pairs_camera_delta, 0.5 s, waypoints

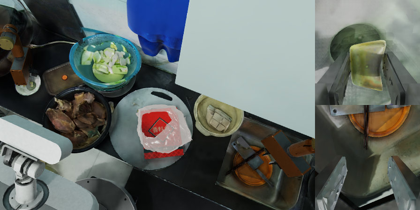R 442 211 957, -9 35 93, 53 81 -26, 30. L -598 -101 1119, -16 64 75, 14 77 -62, 23. Camera 1074, 0 -30 -95

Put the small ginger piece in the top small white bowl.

R: position x=+0 y=+0 z=+0 grip=-1 | L: position x=+11 y=-48 z=-144 rotation rx=+0.5 ry=+0.3 rz=-0.1 grip=+11
